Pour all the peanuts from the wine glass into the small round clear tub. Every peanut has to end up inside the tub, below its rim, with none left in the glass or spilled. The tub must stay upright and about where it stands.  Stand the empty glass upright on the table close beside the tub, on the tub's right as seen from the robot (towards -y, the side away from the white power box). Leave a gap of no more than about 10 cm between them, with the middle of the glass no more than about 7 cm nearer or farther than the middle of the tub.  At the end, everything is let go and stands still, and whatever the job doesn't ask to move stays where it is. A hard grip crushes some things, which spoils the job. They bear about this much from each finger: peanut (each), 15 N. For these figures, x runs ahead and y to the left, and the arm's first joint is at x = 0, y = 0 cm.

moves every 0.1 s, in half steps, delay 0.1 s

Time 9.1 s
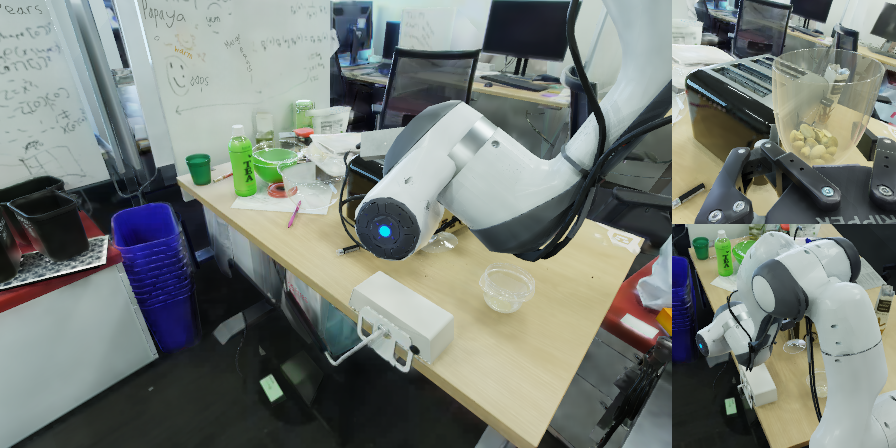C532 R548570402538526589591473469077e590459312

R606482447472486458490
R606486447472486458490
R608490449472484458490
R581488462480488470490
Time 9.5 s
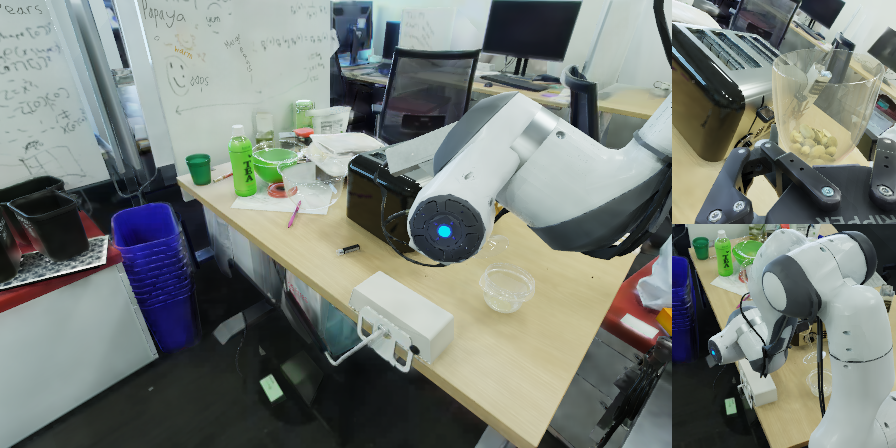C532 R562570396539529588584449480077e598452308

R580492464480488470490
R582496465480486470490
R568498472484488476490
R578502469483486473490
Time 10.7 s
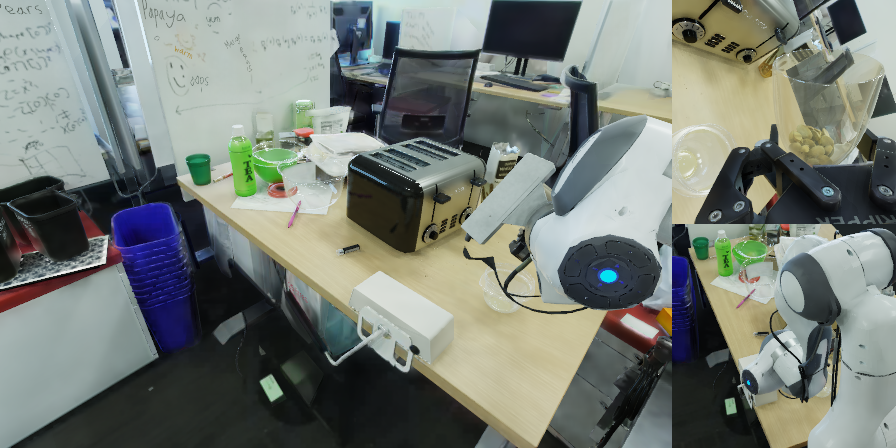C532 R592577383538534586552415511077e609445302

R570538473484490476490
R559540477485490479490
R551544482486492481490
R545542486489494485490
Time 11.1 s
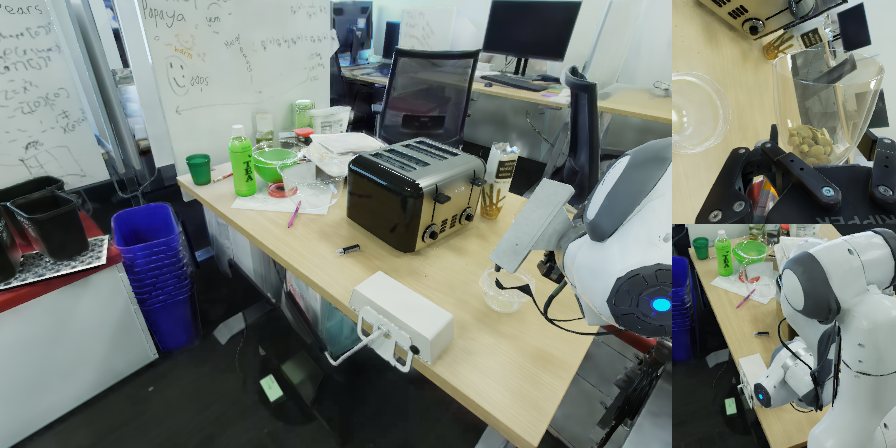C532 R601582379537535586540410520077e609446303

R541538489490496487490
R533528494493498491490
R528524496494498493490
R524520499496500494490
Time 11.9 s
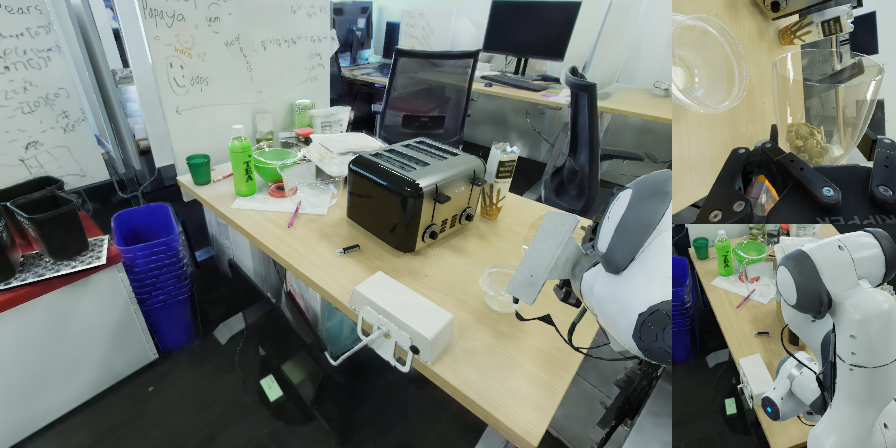C532 R606591376536538585531409527077e604449308

R520512504
R517506507
R514502508
R511500509
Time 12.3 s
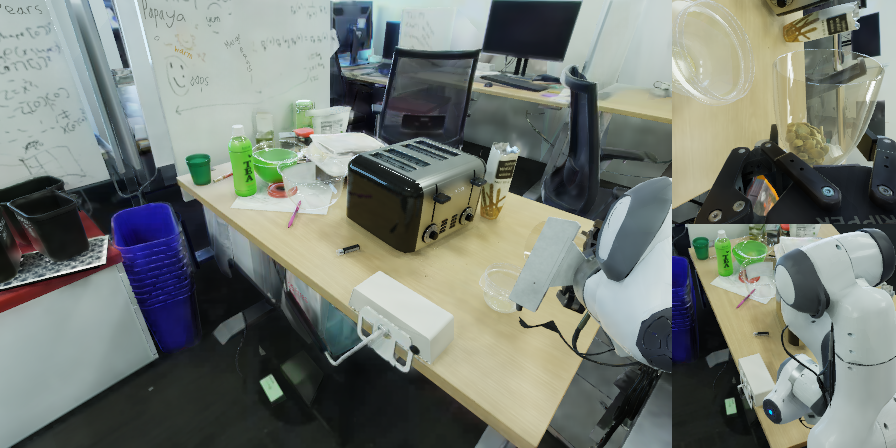C532 R607592375536538585529409529077e603450309

R511498509
R511498509
R510500506
R505500504
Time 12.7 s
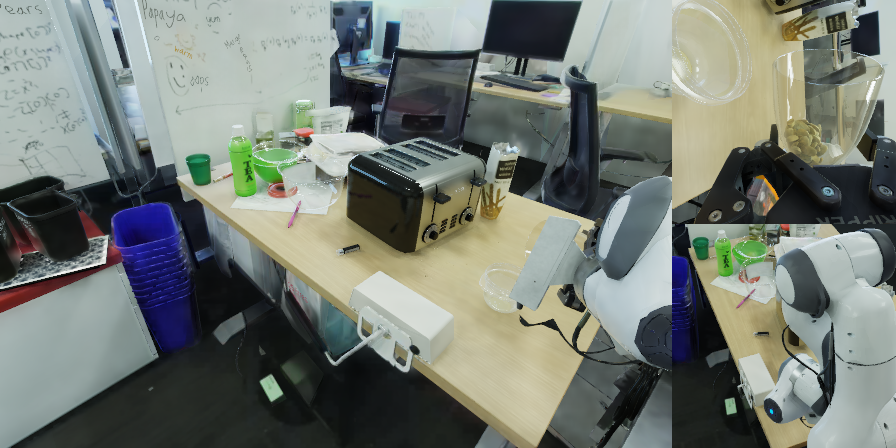C532 R608592376537538585529409528077e603450310

hold
hold
hold
hold
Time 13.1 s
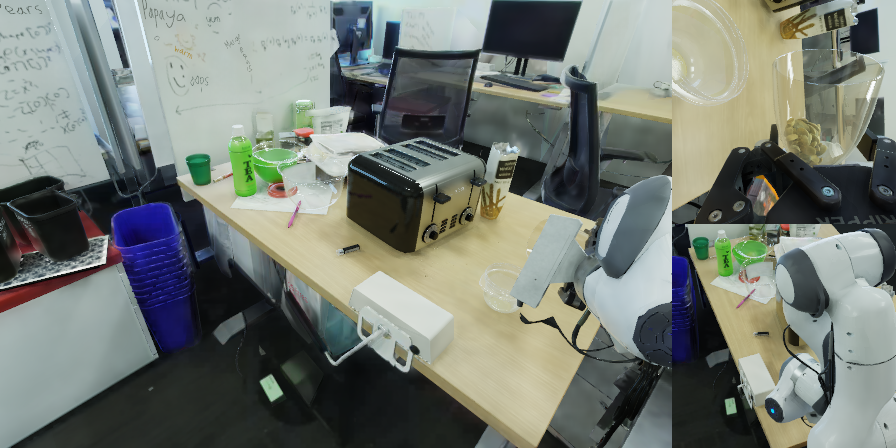C532 R609592376537538585530409527077e603450310

hold
hold
hold
hold
hold
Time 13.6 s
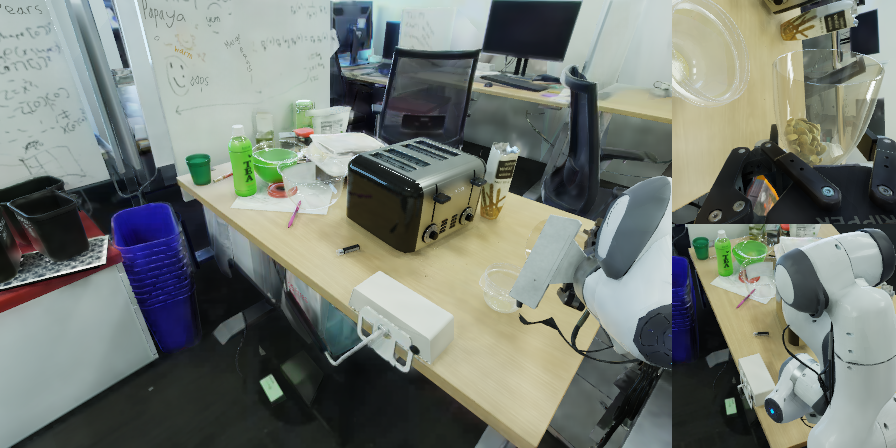C532 R608592376537538585530409527077e603450310

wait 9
R502502501497498492490
R501504503496496490490
R501510509490490476490
R500516515486484466490
R498516521483482458490
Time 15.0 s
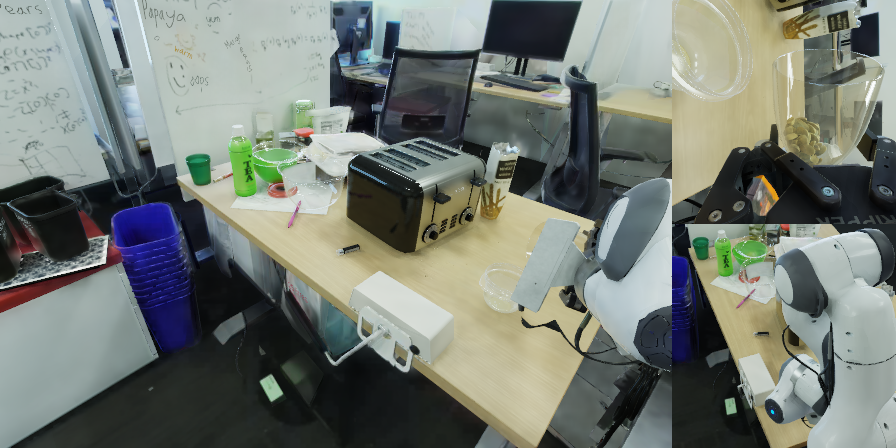C532 R609593376537538585525408530077e603451310

R496514524482480456490
R493510523483482458490
R489506521484482461490
R486500518484484465490
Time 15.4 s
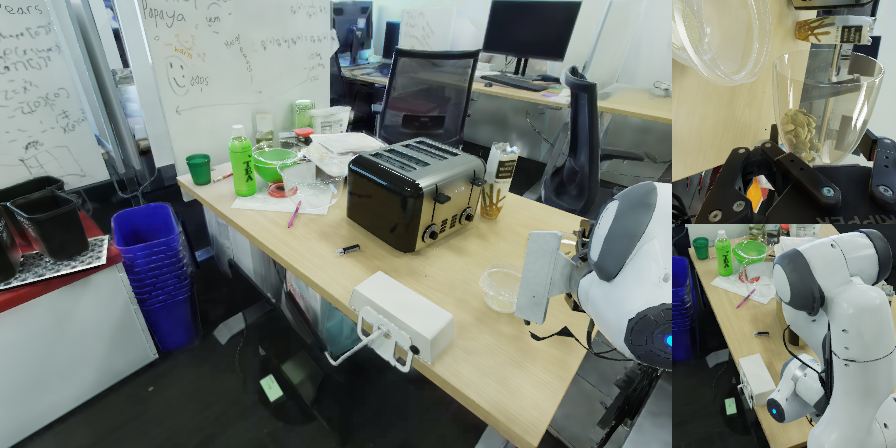C532 R609595379537537585504408539077e601452312

R485496515485484468490
R485494515485486468490
R483494515485486468490
R483492515485486468490
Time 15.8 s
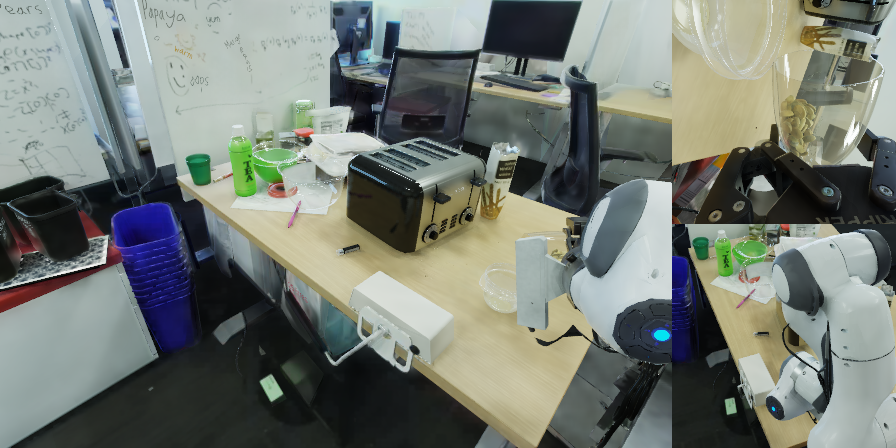C532 R607594381537537585488411544077e601453313

R484492513484486470490
R485490511484488470490
R483490510484488470490
R481488509483488469490
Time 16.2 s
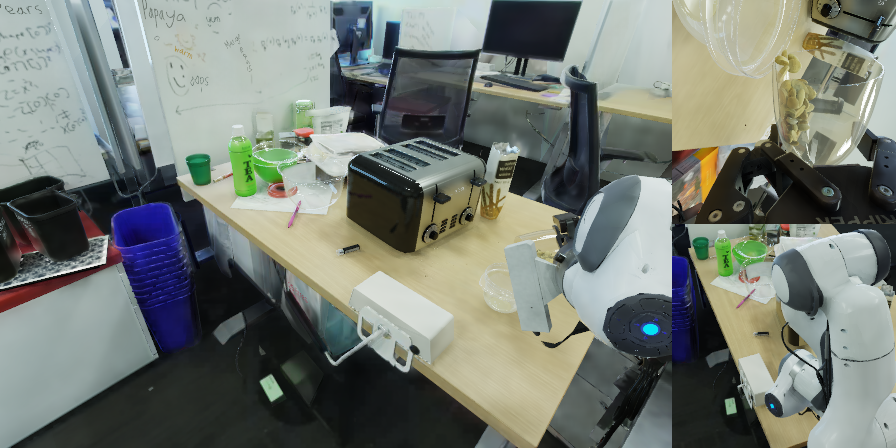C532 R605594382537536586472416547077e601453313

R481488509483488469490
R487490505486492477490
R487488505486492477490
R488488504484492476490
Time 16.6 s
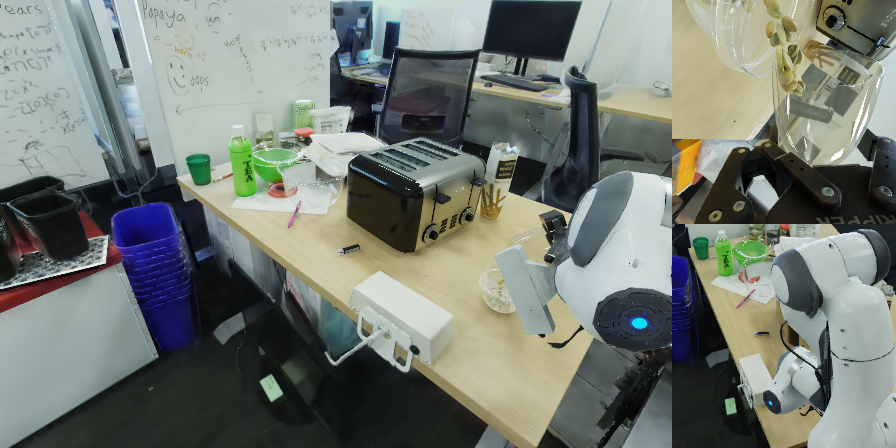C532 R603593384536536586459423549077e600453312

R486486503484492476490
R486486503486494477490
R487486501487494479490
R491490501489498485490
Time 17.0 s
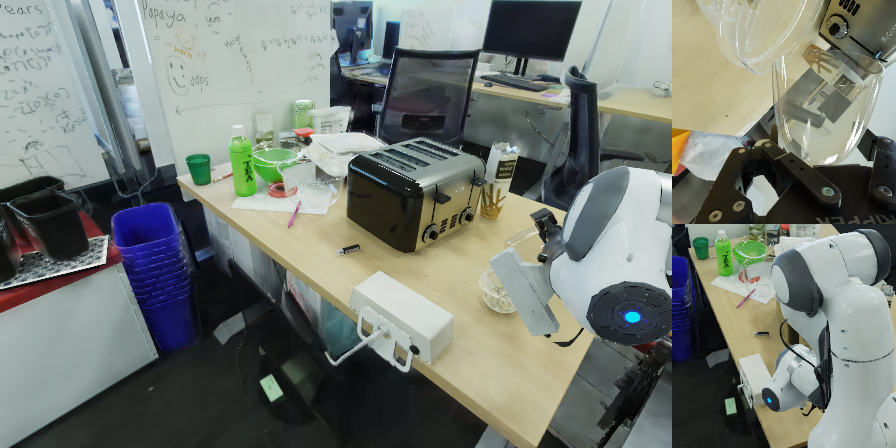C532 R601592385535536586449430550077e601453312

R494492498491500490490
R499494497492502492490
R500494496493502495490
R500494496493502497490
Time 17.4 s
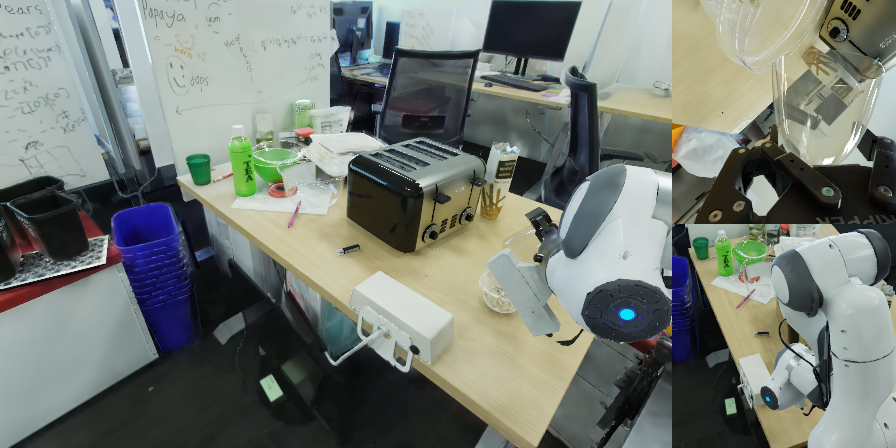C532 R600591386536535587445433550077e601452312

R500494496493502497490
R499494497494502498490
R499494497
R501496498
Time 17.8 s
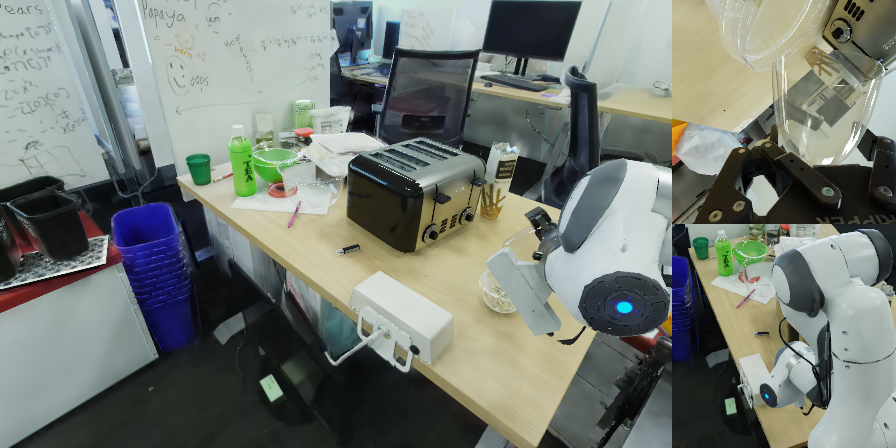C532 R600591385537537585445435552077e602452311

hold
hold
R503502497
hold
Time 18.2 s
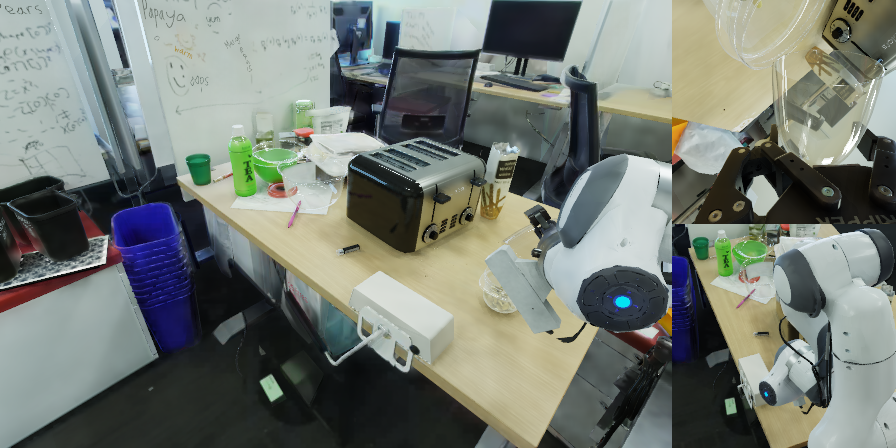C532 R600591385537538585445435553077e602451310

hold
hold
hold
hold
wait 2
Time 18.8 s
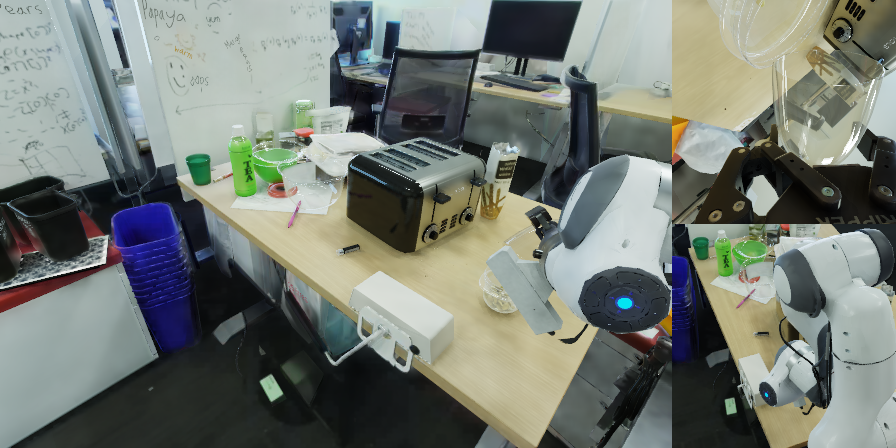C532 R600591385537538585444436553077e602451310

hold
R499496502504504506490
R501492503507506514490
R502484505515512528490
R505478509519516538490
R508472512523520544490
R514470514526520547490
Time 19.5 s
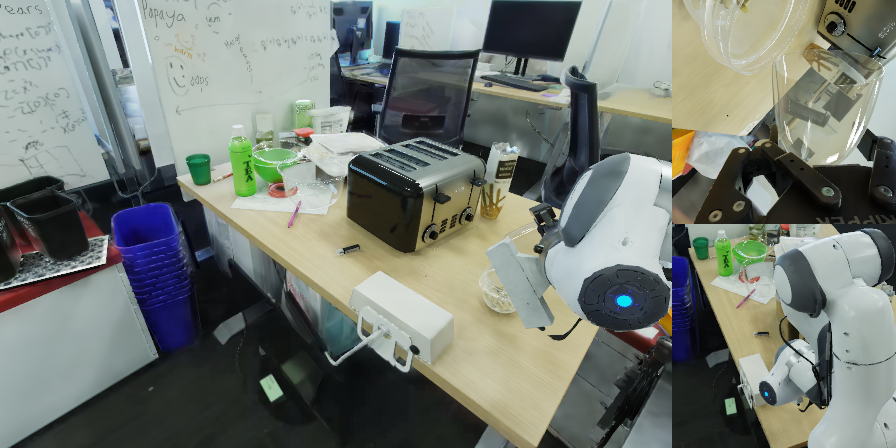C532 R600590386537537585456427552077e603451310

R515470515525522549490
R519472517527520550490
R520474519527520550490
R519476521527520550490
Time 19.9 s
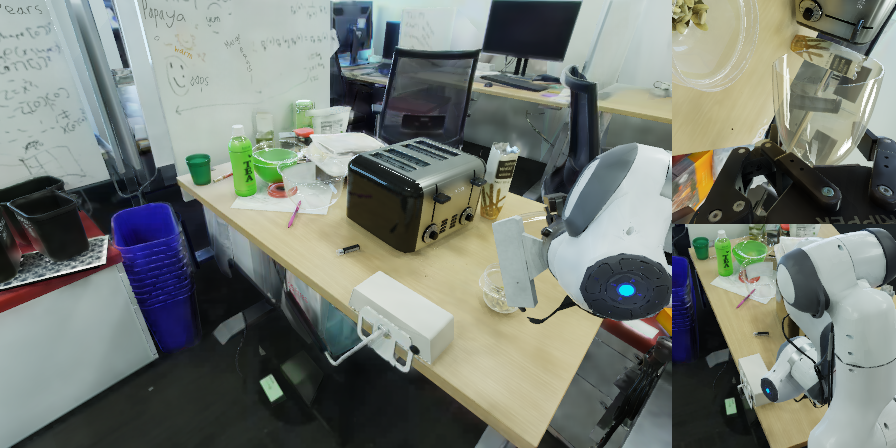C532 R602587387538536585480414546077e605449309

R519478523528518548490
R517480527529516549490
R517482527529516549490
R517482527529516551490
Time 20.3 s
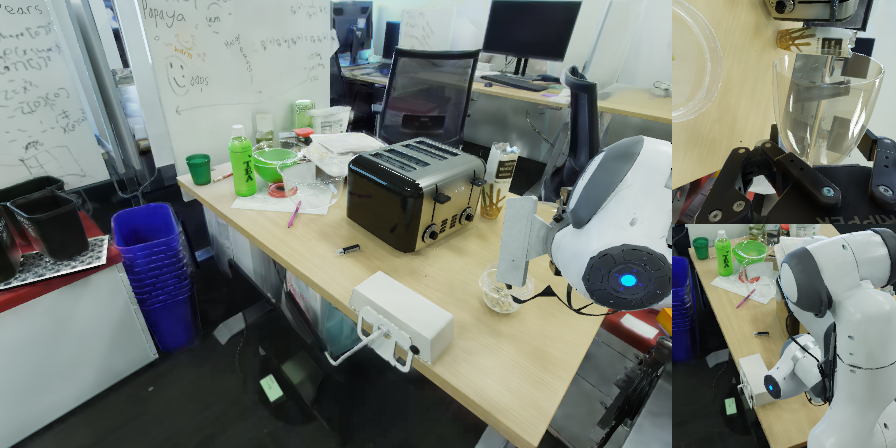C532 R604585389539536585506407536077e607448309

R517484527529516549490
R516484528531516550490
R517486527531516550490
R515488528531514550490
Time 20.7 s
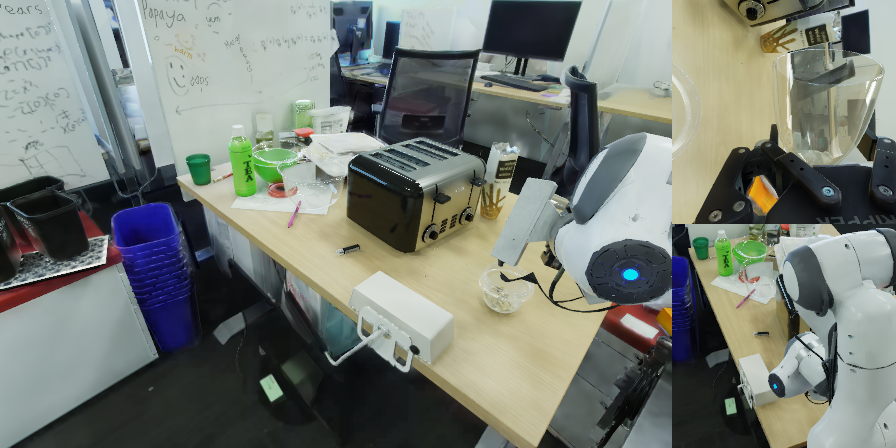C532 R606584391540534585531408523077e608448310

R515492528531514550490
R515496526531514550490
R513500525531514552490
R513504525529514551490
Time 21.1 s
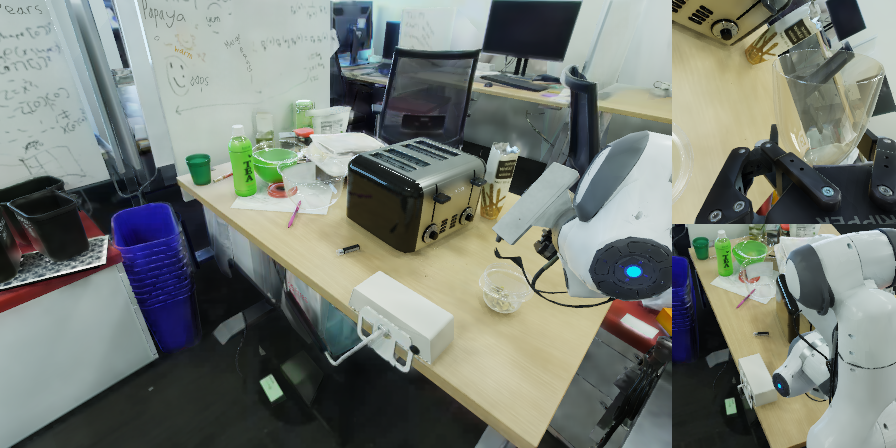C532 R608583393539533586552415509077e608448310

R512506524529514549490
R512508524529514549490
R510512524531514550490
R507514525531514550490
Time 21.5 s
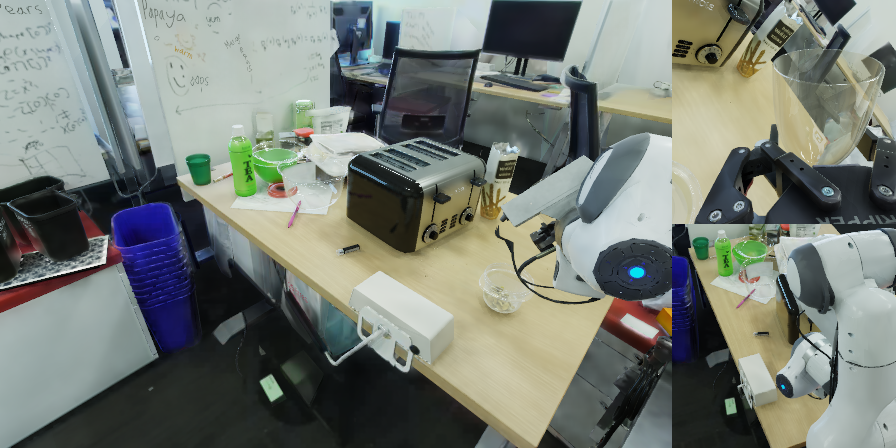C532 R611584395539532586573432492077e608449312

R505518526531514552490
R502518527531514552490
R499520528531514552490
R497522527531514552490
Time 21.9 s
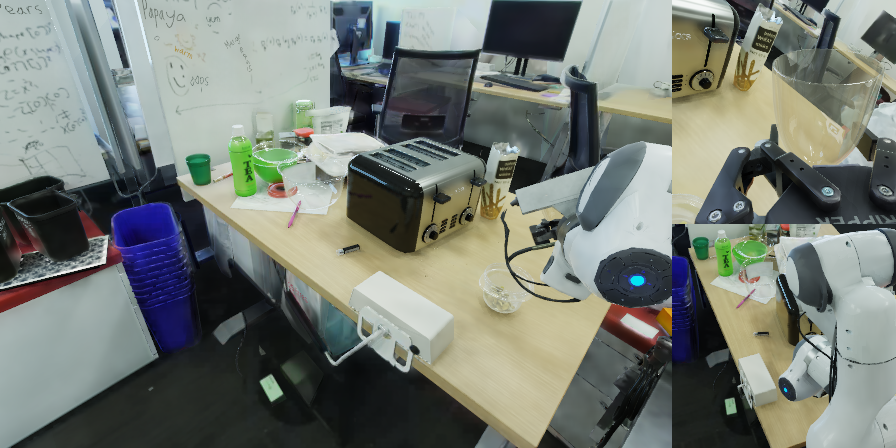C532 R612585395540531587584451479077e607450314

R495524524531512552490
R493526523531512552490
R492526520529510549490
R490526520528510546490
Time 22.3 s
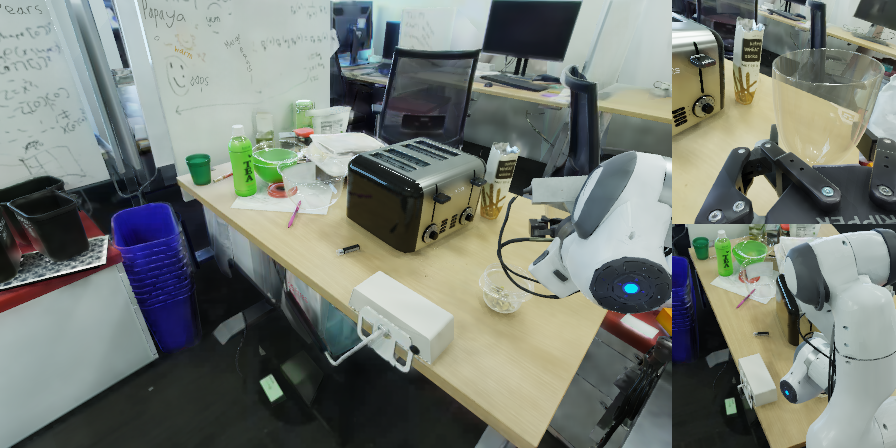C532 R613588396540529587591479465077e605453317

R490530520523506533490
R490532520517502522490
R491532518512500514490
R489530517509498510490
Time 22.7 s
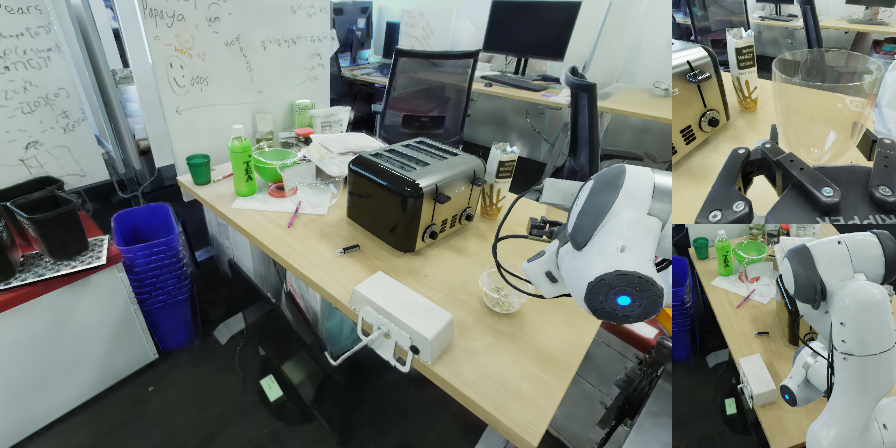C532 R614591396540528587591495459077e603455320

R489530517508498508490
R489528517506496507490
R489524517507496505490
R489518517507496505490
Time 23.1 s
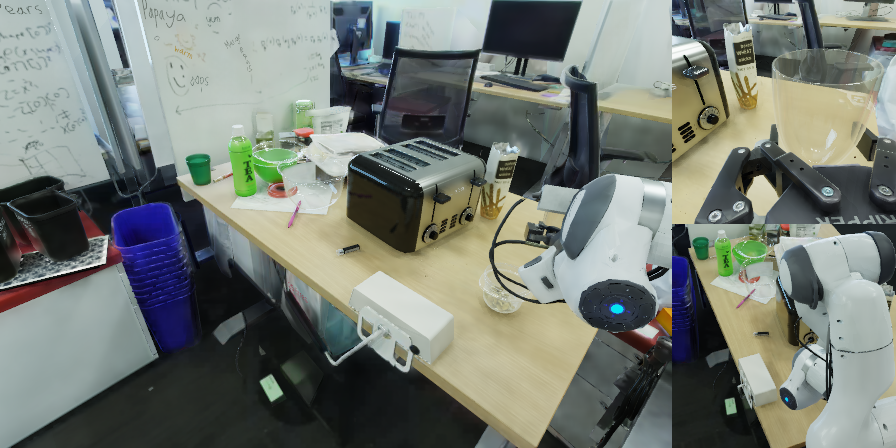C532 R614594397540528587591497459077e601458322

R489514515507496505490
R489512515507496505490
R489512515506496507490
R490512513504496506490
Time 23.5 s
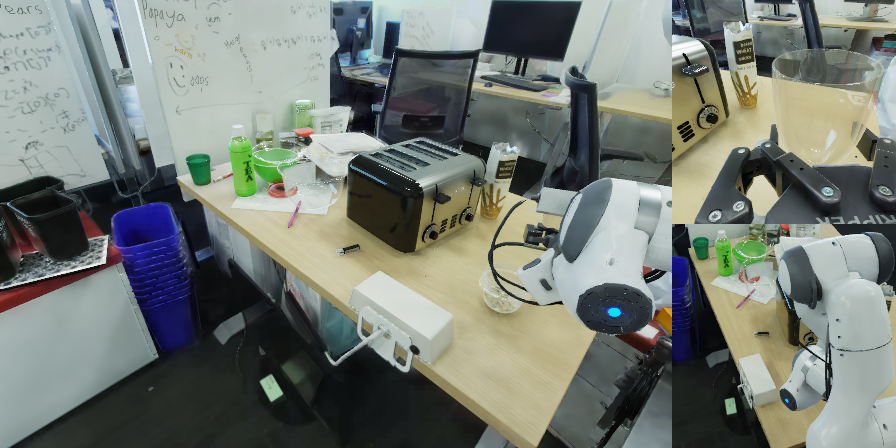C532 R613594397540527587591497459077e600459323

R493510512505498504490
R495510507
R497510503
R496510500
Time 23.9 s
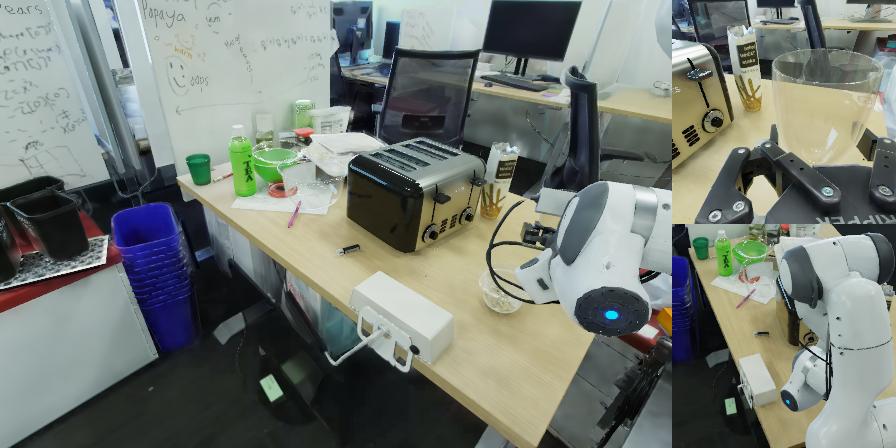C532 R613595399539525589592499460077e600460324

R496510498
R496510498
R496510498
R496510498
R496510498
R497510497
R497510497
R497510497
R497510497497500501514
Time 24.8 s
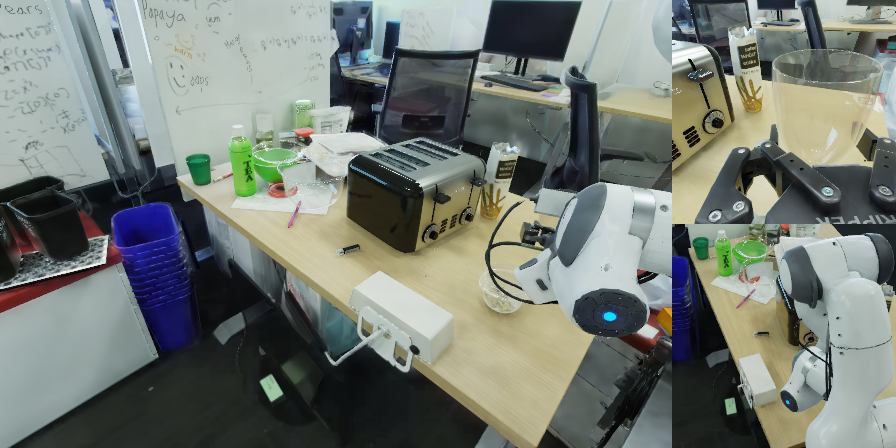C532 R613595399539525589592499460077e600461325

R497510497497500501511
R497510497497500501511
R499506497497500501506
R504498502
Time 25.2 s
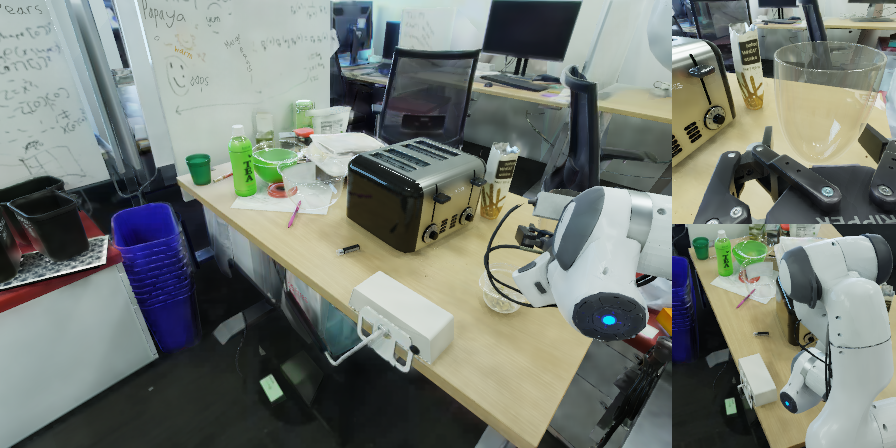C532 R612597398538525589592500460088e599461326

R503490503
R503488503
R504488502
R504488502
R504488500
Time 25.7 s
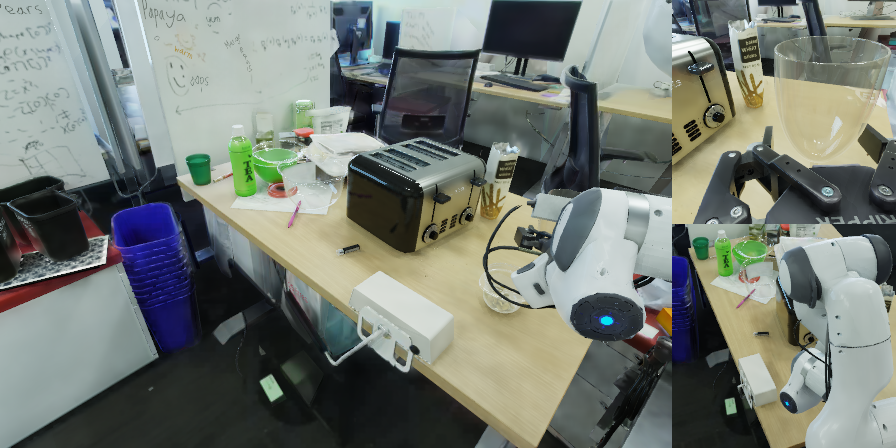C532 R612597399538526589592500460087e599462326

R504490500
R498492484
R491494468
R480490444
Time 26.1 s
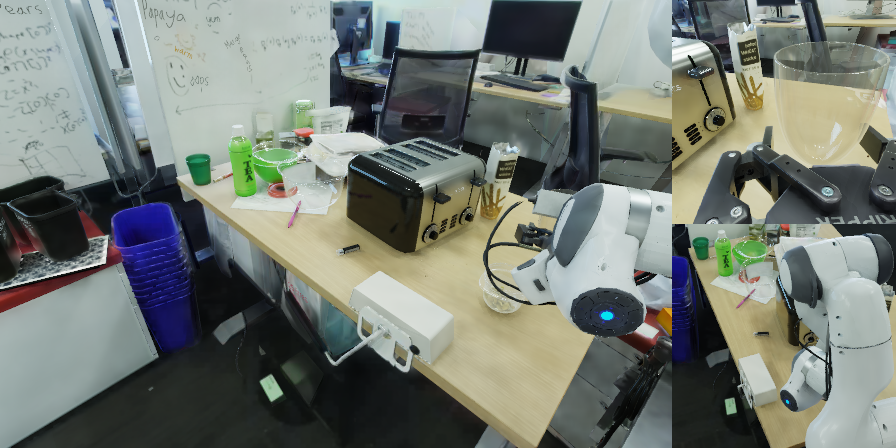C532 R612596399539526588592501460087e599461325

R466484421
R464480414
R463464411
R467450413506500496500
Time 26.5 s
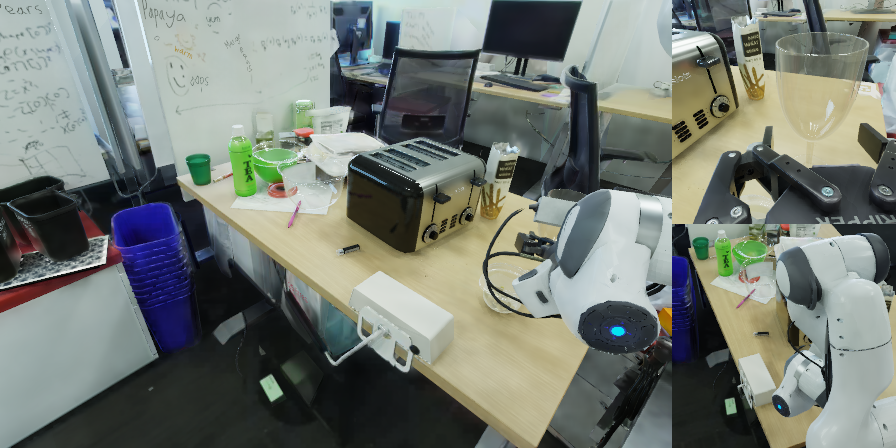C532 R608596390538529588592500460087e599459321

R472440415506500496500
R475414420507500494500
R478392424507500494500
R485394442507502494500
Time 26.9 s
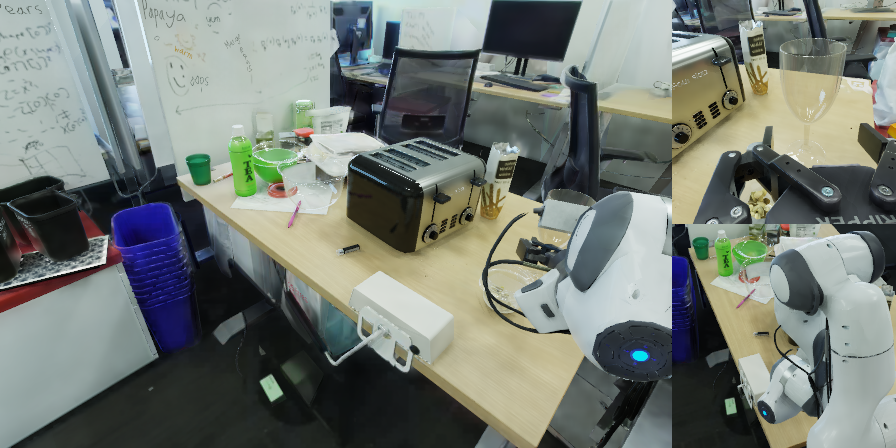C532 R603592380537530588592501461087e599455314

R493402458507500494500
R504432474504502495500
R509460482
R509482484
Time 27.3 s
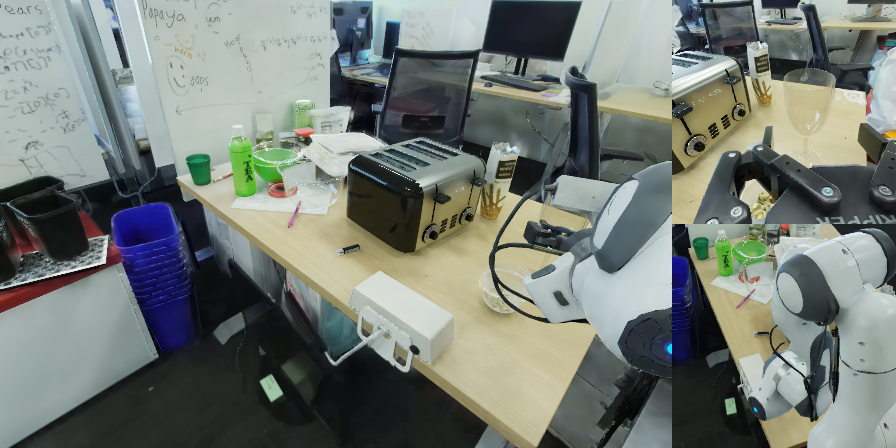C532 R600579374537527589592501461087e607446302

R506494485
R505498487
R504498486
R500498489
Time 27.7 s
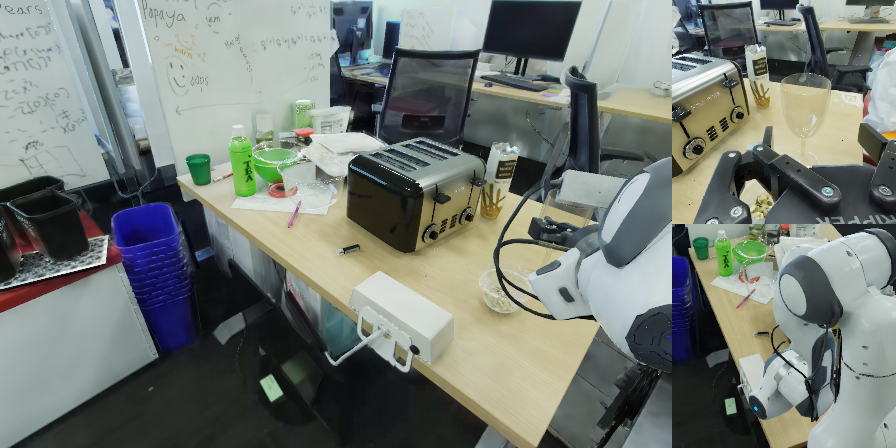C532 R601577373538527589592501461087e608445300

R499496493
R499496497
R500496500
R501494503
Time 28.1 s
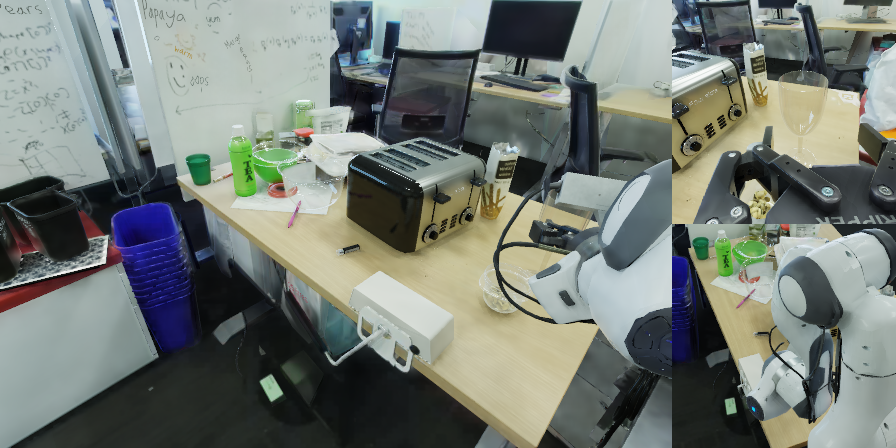C532 R601578372539528588592500460087e608445300

R501494503
R501496503
hold
hold
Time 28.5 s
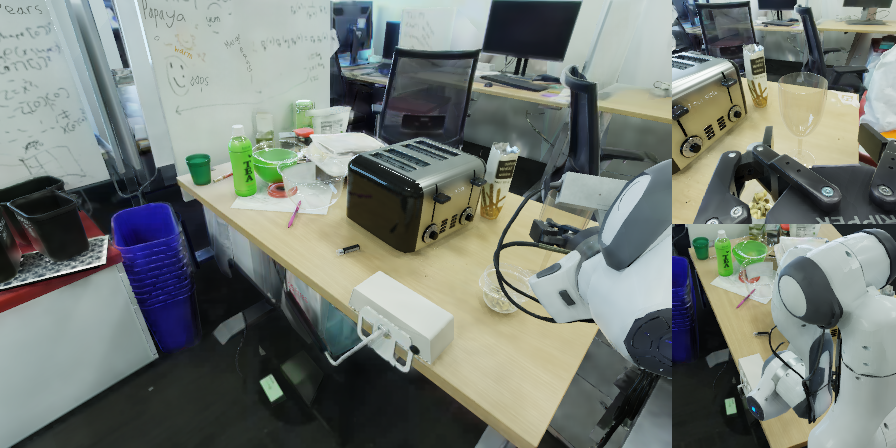C532 R601577372539527588592500460087e608445300

hold
hold
hold
hold
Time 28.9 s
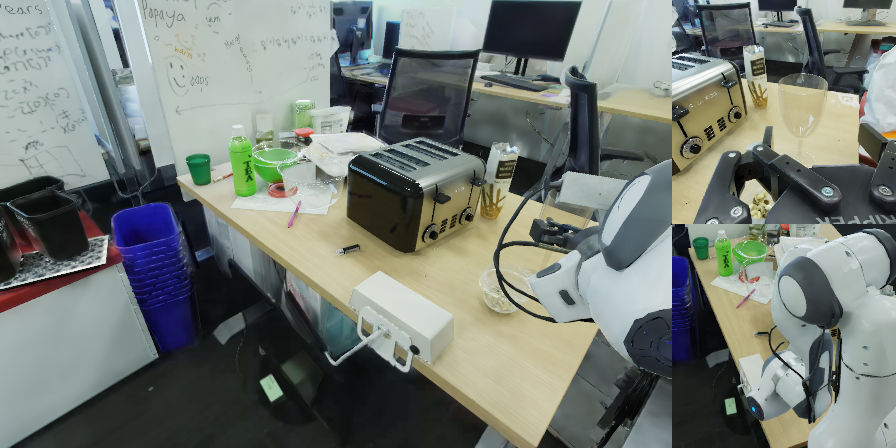C532 R601577372539526588592500460087e608445300

hold
hold
hold
hold
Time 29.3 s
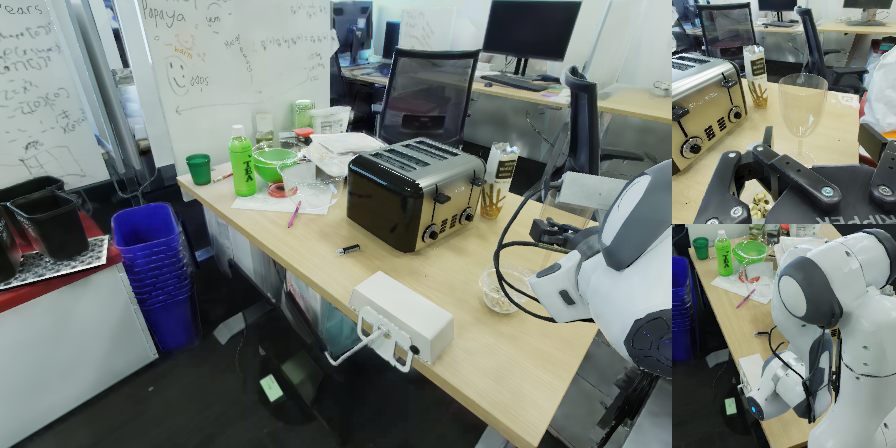C532 R601577372539526588592500460087e608445300

hold
hold
hold
hold
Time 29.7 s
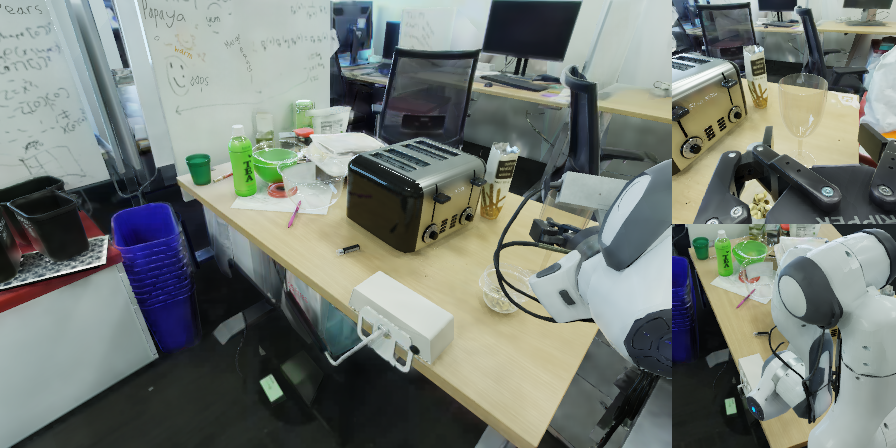C532 R601577372539526588592500460087e608445300

done
